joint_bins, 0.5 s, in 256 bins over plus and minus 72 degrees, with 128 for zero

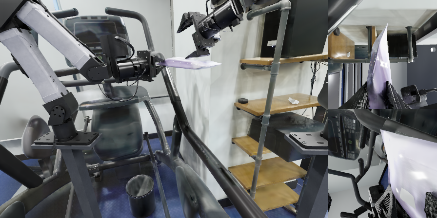R joints 74 79 66 -10 23 99, 184 -2 363, 62 69 -38, -24 -29 -93, 94. L joints -74 73 22 53 -34 -88, 190 81 302, 76 -64 1, -2 -1 100, 18. Camera -415 -5 345, 93 15 -35, 13 -99 -7

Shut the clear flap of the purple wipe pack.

128 128 129 128 128 128 255 128 128 128 129 128 128 0
